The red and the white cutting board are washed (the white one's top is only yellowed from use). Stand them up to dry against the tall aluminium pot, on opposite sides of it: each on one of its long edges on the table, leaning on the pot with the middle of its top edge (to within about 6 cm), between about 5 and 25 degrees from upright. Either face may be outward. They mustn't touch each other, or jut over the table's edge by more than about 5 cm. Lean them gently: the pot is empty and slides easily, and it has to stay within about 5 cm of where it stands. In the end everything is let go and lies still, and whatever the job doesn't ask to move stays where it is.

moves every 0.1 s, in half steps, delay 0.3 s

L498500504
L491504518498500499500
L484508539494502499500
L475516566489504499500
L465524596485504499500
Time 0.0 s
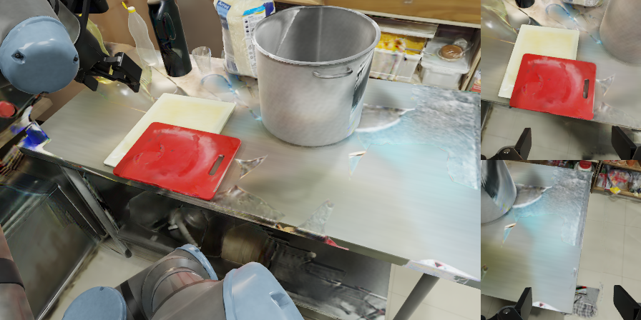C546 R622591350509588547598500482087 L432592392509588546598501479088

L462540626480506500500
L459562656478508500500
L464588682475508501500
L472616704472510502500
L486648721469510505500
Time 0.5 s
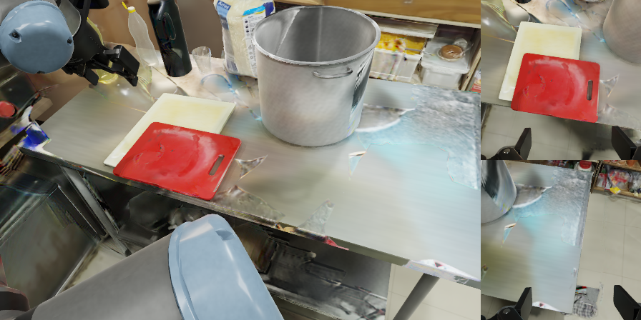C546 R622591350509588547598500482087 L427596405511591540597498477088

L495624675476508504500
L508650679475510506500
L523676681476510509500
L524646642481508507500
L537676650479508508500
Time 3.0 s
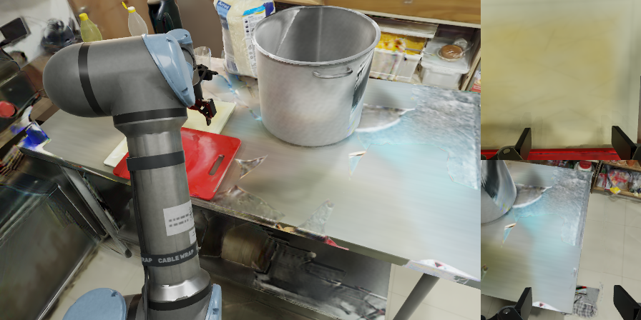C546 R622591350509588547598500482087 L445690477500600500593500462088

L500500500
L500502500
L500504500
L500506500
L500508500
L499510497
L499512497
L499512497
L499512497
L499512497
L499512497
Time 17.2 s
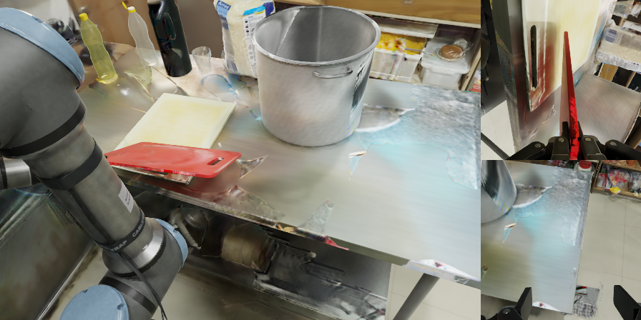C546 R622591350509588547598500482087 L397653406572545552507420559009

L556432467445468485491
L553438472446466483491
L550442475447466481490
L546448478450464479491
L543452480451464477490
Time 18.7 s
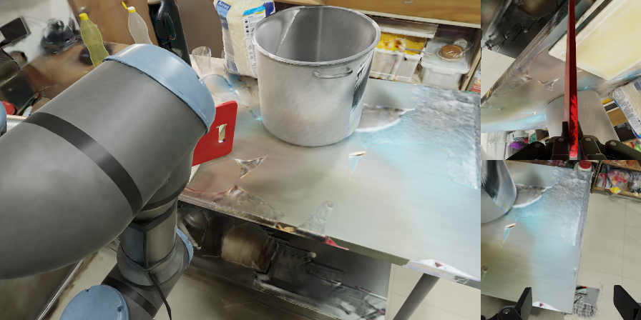C546 R622591350509588547598500482087 L414632397566560545461475589010

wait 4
L513500502500502500491
L525498503498504499491
L536498504
L545498504495504497491
L549498503495504496491
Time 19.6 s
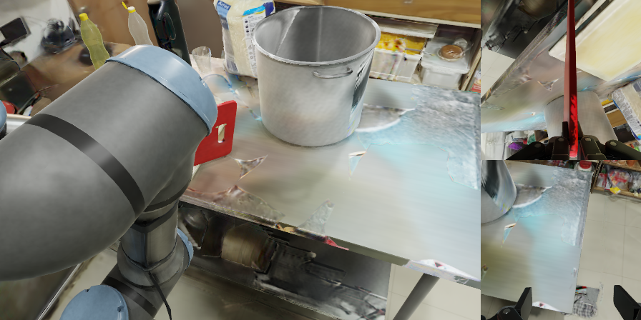C546 R622591350509588547598500482087 L415632397565561545462475589009

L552500502494504495491
L552500502494504495491
L547500503495504497491
L547500503495504497491
L549500503495504497491
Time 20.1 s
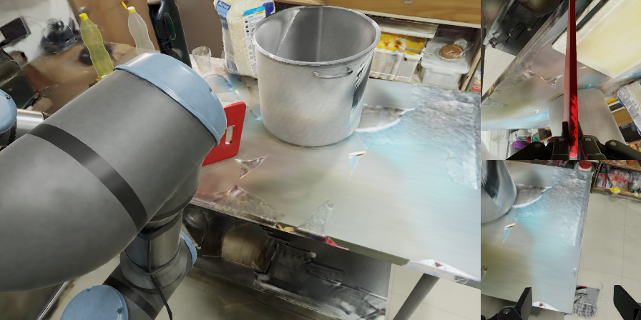C546 R622591350509588547598500482087 L421631398567561542463478590009

L552500502495504497491
L552500502495504497491
L552500502495504497491
L552500502493504497491
L552500502493504497491
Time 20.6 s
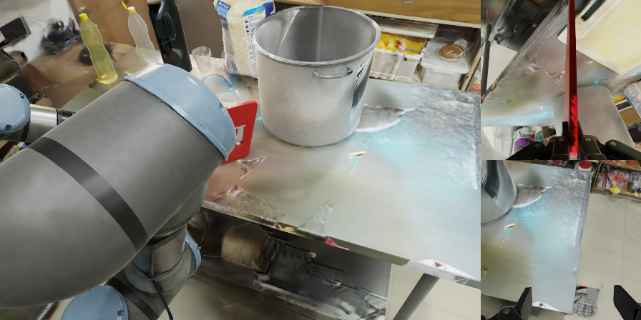C546 R622591350509588547598500482087 L428631399568561539465480592009

L548500501493504497491
L550500502495504497491
L550500502495504497491
L550500502495504497491
L552500502493504497491
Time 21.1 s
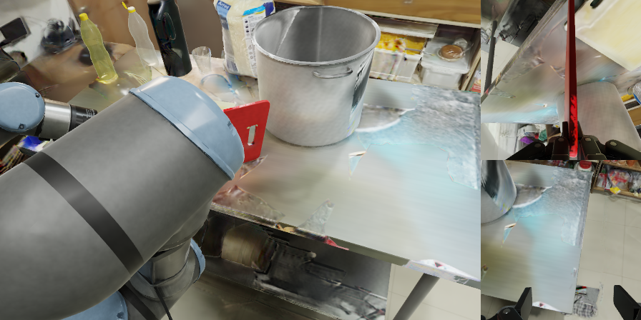C546 R622591350509588547598500482087 L435631399570562536467483593009

L552500502493504497491
L552500502493502497491
L552502502493502497491
L547502503495502497491
L547502503495502497491
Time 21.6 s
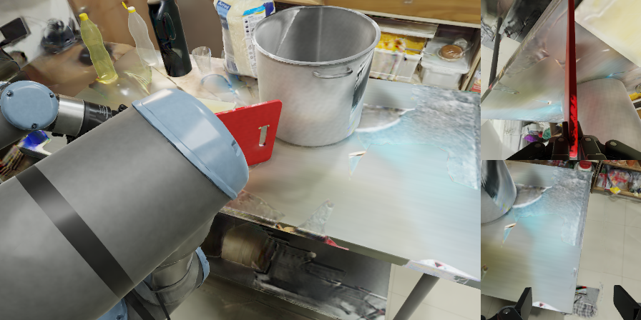C546 R622591350509588547598500482087 L442630400571562533469486594009

L550502502495504497491
L550502502493504497491
L552500502493504497491
L552502502493502497491
L552502502493502497491
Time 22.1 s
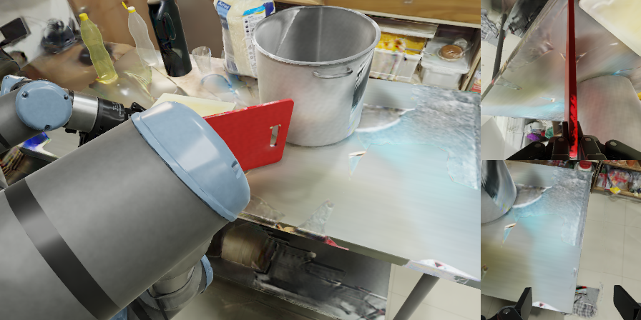C546 R622591350509588547598500482087 L449630400572562530470489595009

L552502502493502497491
L548502501493502497491
L548502501493502497491
L548502501493502497491
L550502502493502497491
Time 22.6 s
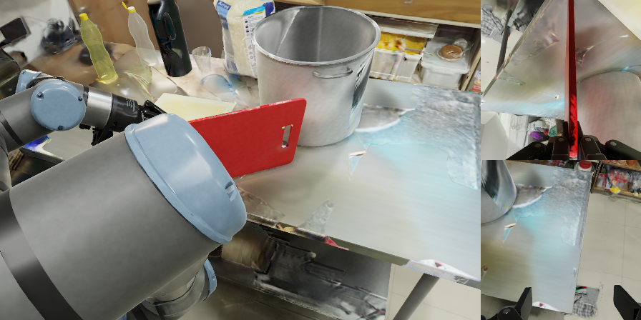C546 R622591350509588547598500482087 L457630401573562527472492596009

L550502502493502497491
L552502502492502498491
L552504502492502498491
L552504502492502498491
L548504501493502497491
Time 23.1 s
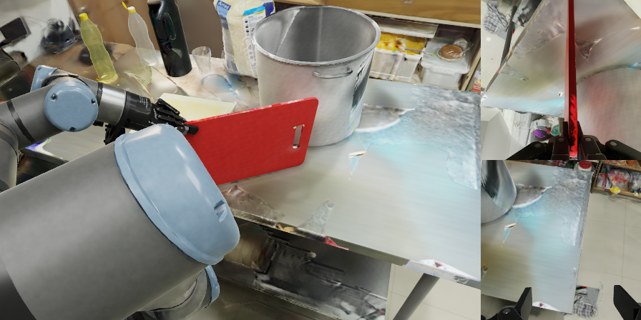C546 R622591350509588547598500482087 L464630401575562524473495596009

L548504501
L548502501496498498491
L548502501
L550502502
L550502502
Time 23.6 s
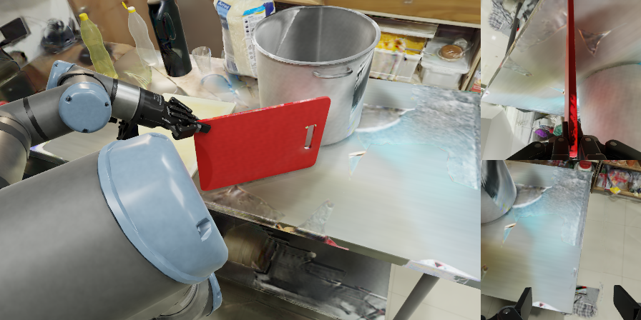C546 R622591350509588547598500482087 L471630402575562522474498596009

L553502501
L553502501
L548502501
L547504500498496499491
L547504500
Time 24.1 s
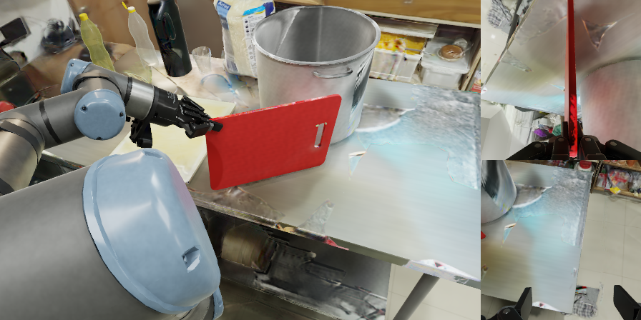C546 R622591350509588547598500482087 L478630402575563522473498596009

L549504499498494499491
L551504500498494499491
L551504500498492499491
L551504500498492499491
L551504500498492499491
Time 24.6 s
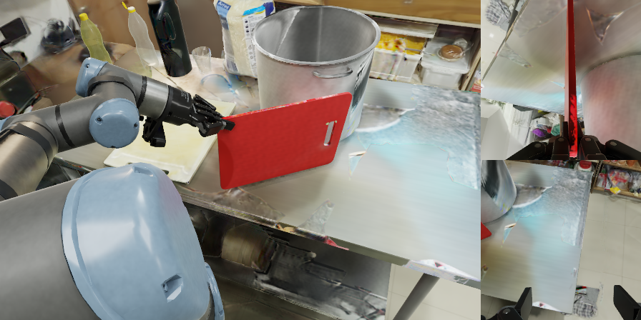C546 R622591350509588547598500482087 L485630403574563523471499596009

L547504498498494499491
L547504498
L547504498498494499491
L547504498500494500491
L550504497500492500491
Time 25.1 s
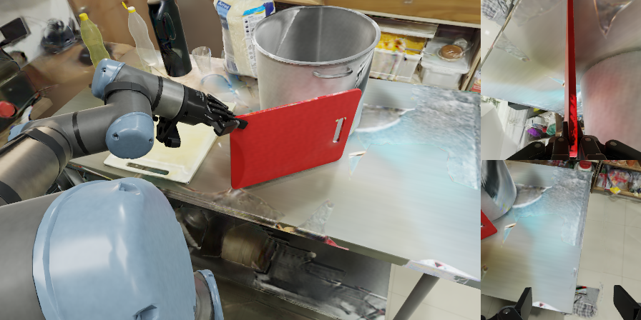C546 R622591350509588547598500482087 L492630403574562526468499595009

L550504497500492500491
L550504497498492499491
L550504497498494499491
L546504497498494499491
L546504497498494499491
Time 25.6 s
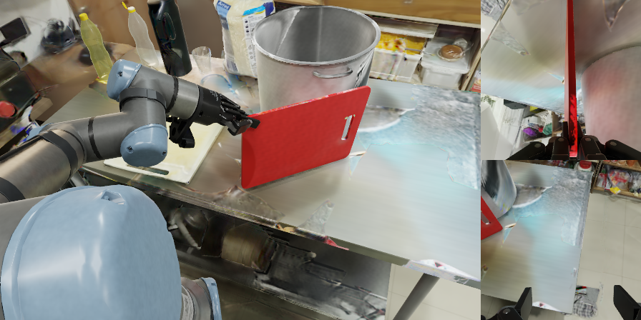C546 R622591350509588547598500482087 L500630403573562529464498593009

L547504498498492499491
L547504498498492499491
L549506499498492499491
L549506499498492499491
L551506500500492500491
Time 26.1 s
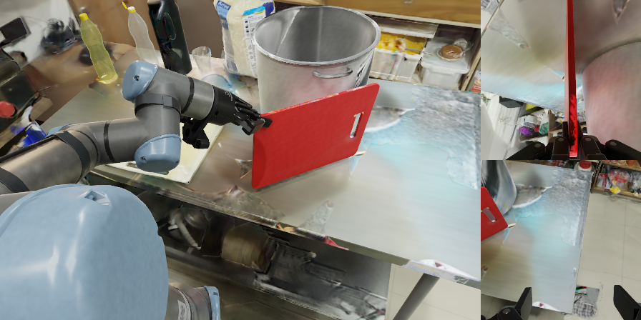C546 R622591350509588547598500482087 L507630403572562531461499592009

L551506500500492500491
L547504498500492500491
L547504500498492499491
L546502502498490499491
L547502503498490499491
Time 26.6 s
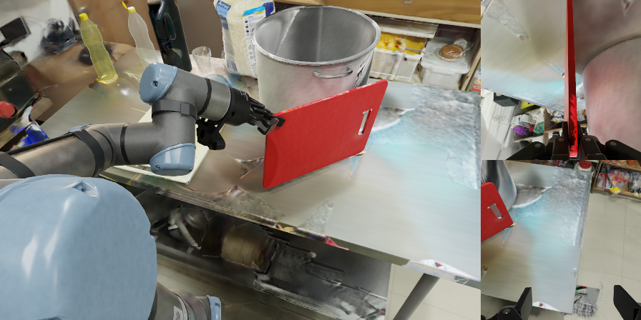C546 R622591350509588547598500482087 L514630403570562534458498591009

L547502503500488500491
L549502503500488500491
L549502503500488500491
L549502503500488500491
L545502504500490500491
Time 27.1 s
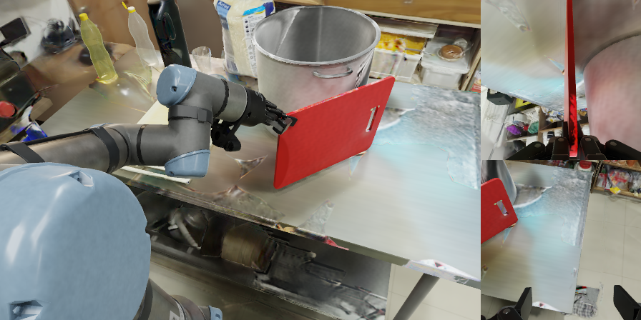C546 R622591350509588547598500482087 L521630404569562537453499588009

L545502504500488500491
L546502506500488500491
L548502507498486499491
L549502508498486499491
L549502508498484499491
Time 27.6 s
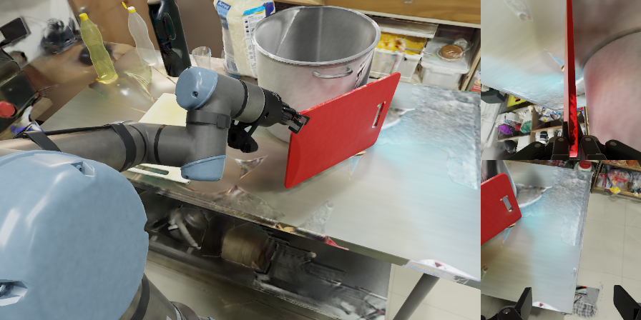C546 R622591350509588547598500482087 L528631404566562542448498585009

L549502508500484500491
L549502508500484500491
L543502507500486500491
L545502508500484500491
L545502508500484500491
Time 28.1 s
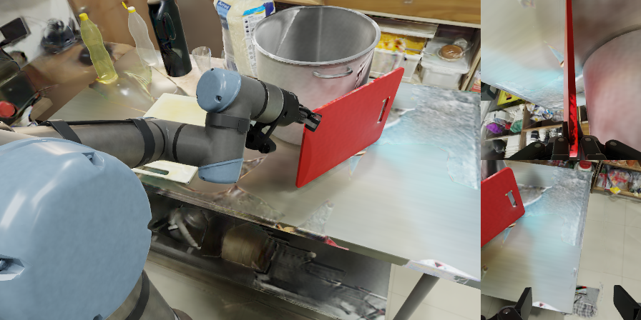C546 R622591350509588547598500482087 L535631406563562546442499581009

L546502511500482500491
L546504511500482500491
L548504512500482500491
L548504512500482500491
L548502512498482499491
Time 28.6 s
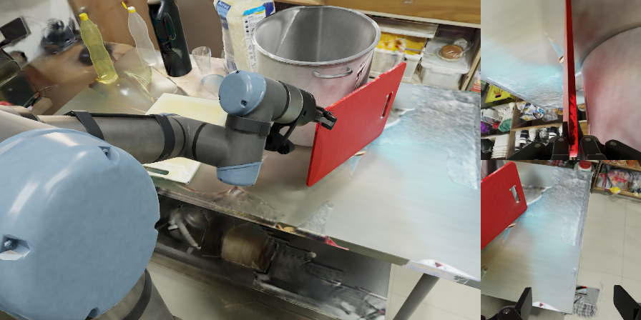C546 R622591350509588547598500482087 L542631407559562552435498576009

L539502507498484499491
L540502510498484499491
L540502510500484500491
L542504513500482500491
L544504514500482500491
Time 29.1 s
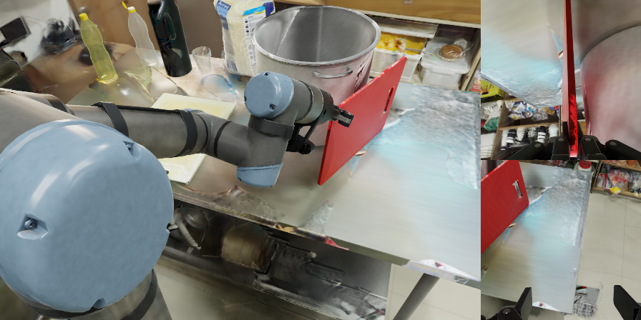C546 R622591350509588547598500482087 L548631409554562556429499570009

L546504515500480500491
L546504515500480500491
L542504513500482500491
L541504515498482499491
L541504517496480498491
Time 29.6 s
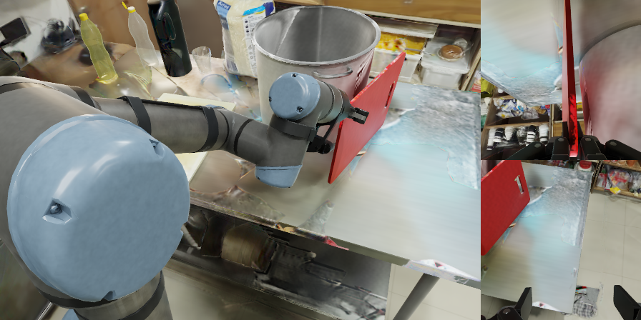C546 R622591350509588547598500482087 L555631411549562561422499563009

L542504518497480496491
L542506520495480496491
L543506521495478496491
L543506521495478496491
L543506522495478496491
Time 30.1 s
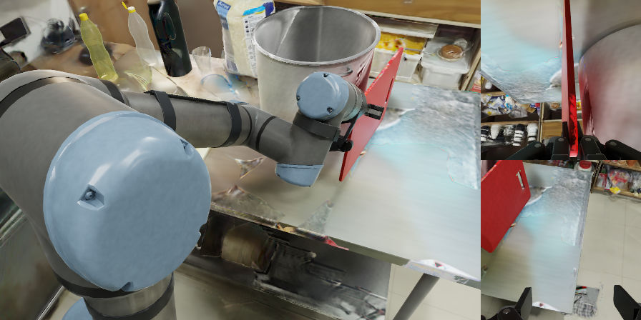C546 R622591350509588547598500482087 L561631413543562565417500555009

L541506526496478494491
L540508528496480494491
L539508530497480492491
L539508530497480492491
L537508529496480494491
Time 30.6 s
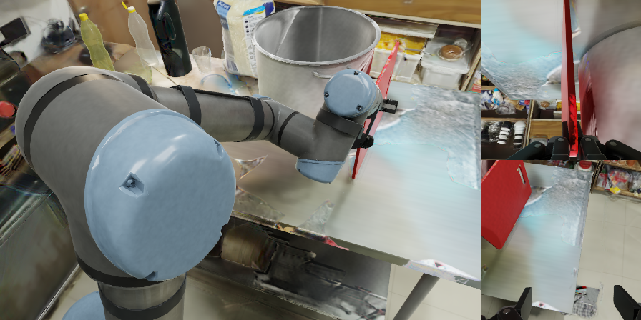C546 R622591350509588547598500482087 L568632417537562569411503546009

L536508532496480494491
L533508533497480492491
L531510537497480492491
L531510537495480491491
L529510538495480491491
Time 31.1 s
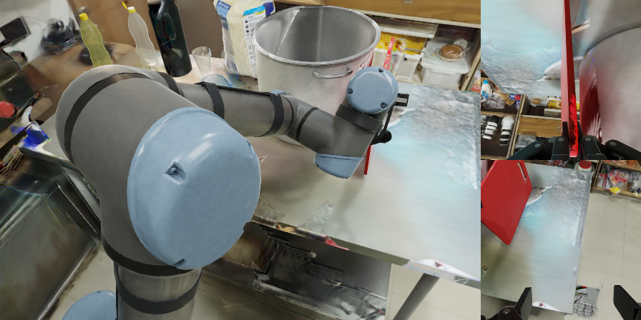C546 R622591350509588547598500482087 L573632422533562571407507536009

L528510535497482492491
L525510532497484492491
L521510530498486495491
L518510528498488495491
L516510527498488495491
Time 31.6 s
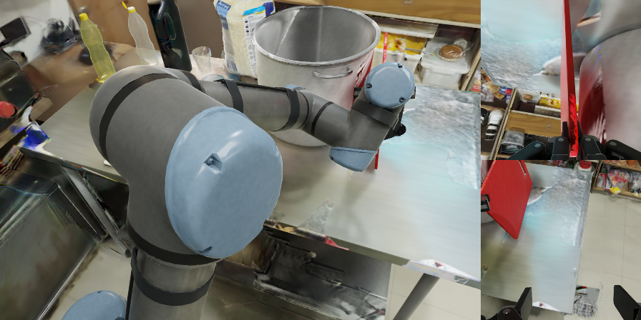C546 R622591350509588547598500482087 L578633427528562573404512527009

L514510527498490495491
L512510526498490495491
L509508522498492495491
L508508521498492495491
L507508519499492497491
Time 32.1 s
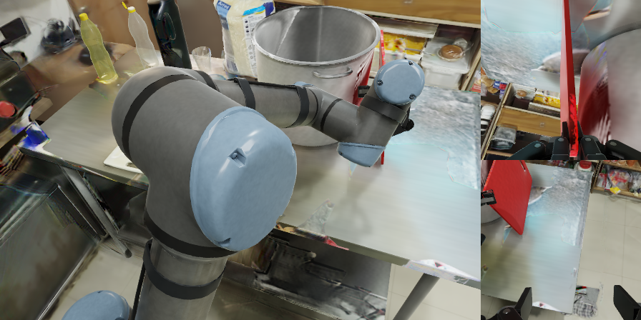C546 R622591350509588547598500482087 L580634431526561575403515521009

L505508518499492497491
L506508516499494497491
L505508513499494497491
L505506513
L504506511
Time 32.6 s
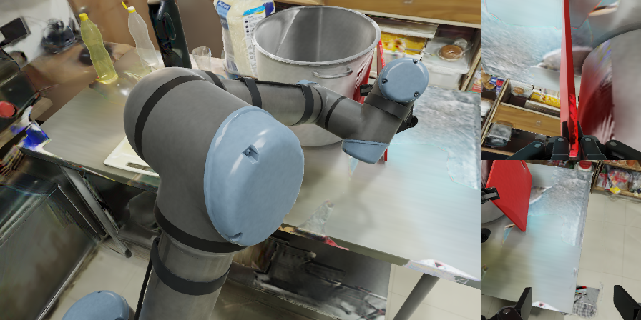C546 R622591350509588547598500482087 L582635434524561575403518517009

L504506511498496499491
L502506510
L502506510498496499491
L502506510
L502506510499496497491
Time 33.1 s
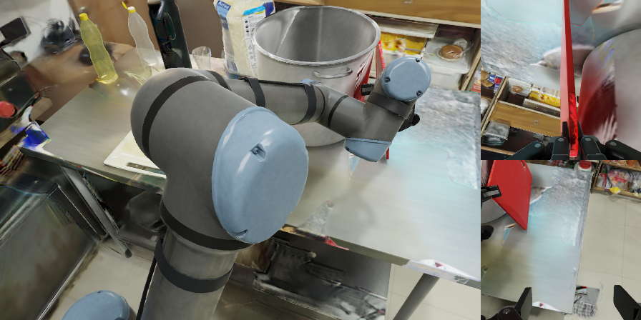C546 R622591350509588547598500482087 L582635436524561576403519516009

L502506510
L502506510
L503506508499496497491
L503506508
L503506508
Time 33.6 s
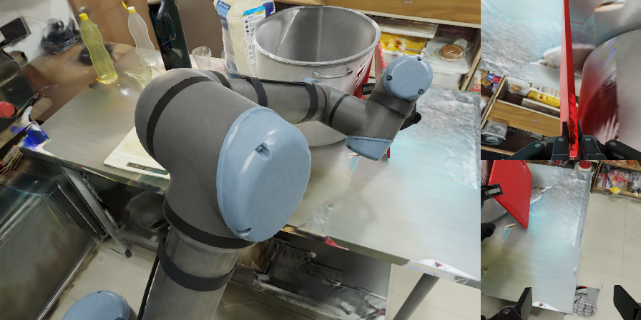C546 R622591350509588547598500482087 L583635437523561576403520514009

L501506507
L499506506
L498506504
L498506504
L499504502
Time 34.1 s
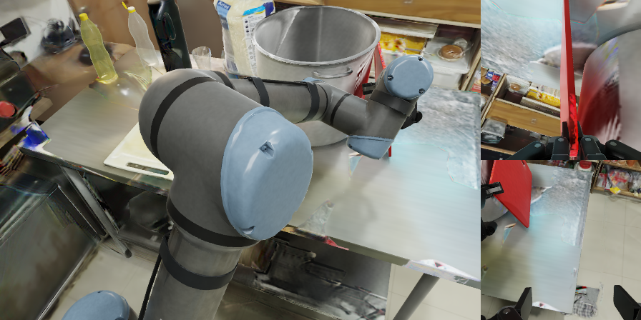C546 R622591350509588547598500482087 L584635438523561576403521513009

hold
hold
hold
hold
hold
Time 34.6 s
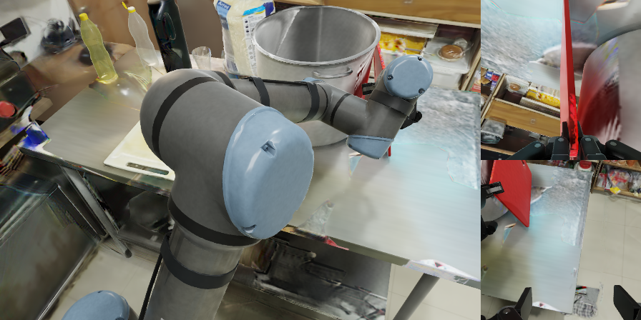C546 R622591350509588547598500482087 L583636438523561576403521513009

L500500500500498500540
L500500500500498500540
L500500500500498500540
L501498498500500500540
L501500498500500500534
L501500498500500500519
hold
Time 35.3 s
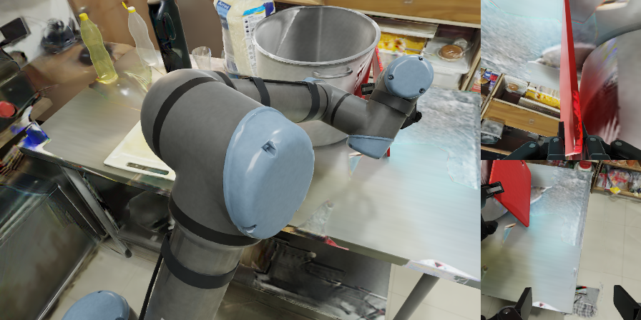C546 R622591350509588547598500482087 L583636439522561576403521512033

hold
hold
hold
hold
hold
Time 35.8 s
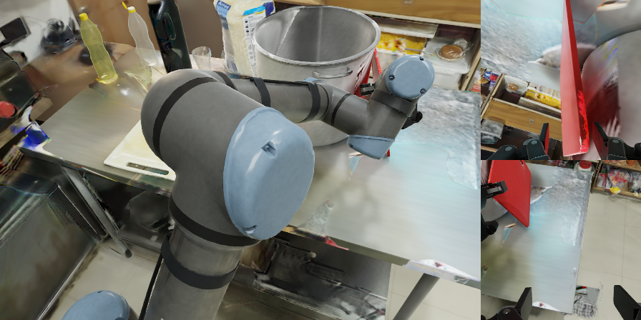C546 R622591350509588547598500482087 L583636438522561576403521512052

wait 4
L489466481
L480432462
L470400442
L465378428
L462368422
L459362419
L467394438
L479426457
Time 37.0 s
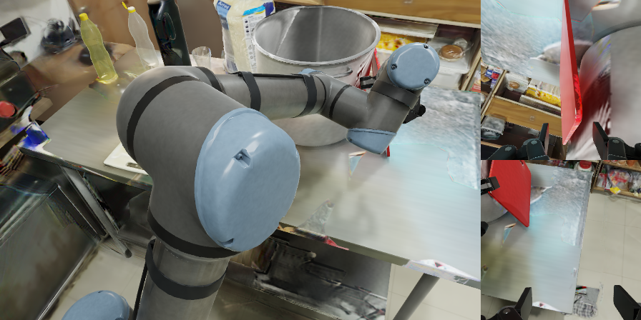C546 R622591350509588547598500482087 L580624432522561576403520512052

L488458474
L493478486
L496490494
L497494496
hold
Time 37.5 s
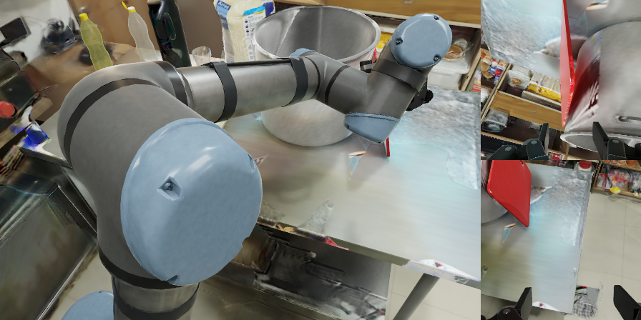C546 R622591350509588547598500482087 L576612424522561576403520512052

hold
hold
hold
hold
L469472514496502503500
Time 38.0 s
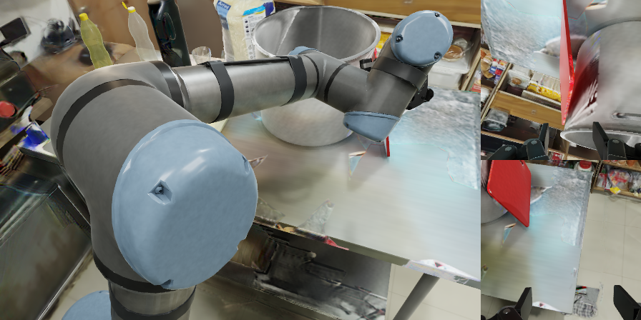C546 R622591350509588547598500482087 L576611424522561576403520512052

L436444527491506505500
L406416540488508507507
L385398547484508510507
L376386552484510510511
L402410540488506507511
L399408541488508507506
L396404542486508507508
L386394545485508508506
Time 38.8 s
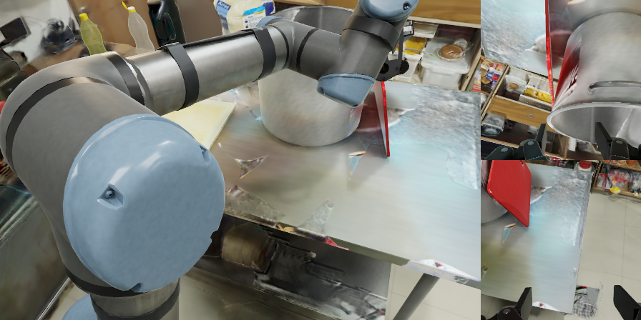C546 R622591350509588547598500482087 L561598430522567571402517514060

L377386550484508510508
L370380551483508512508
L400408539487508509509
L397406540487508509508
L394404541486508507505
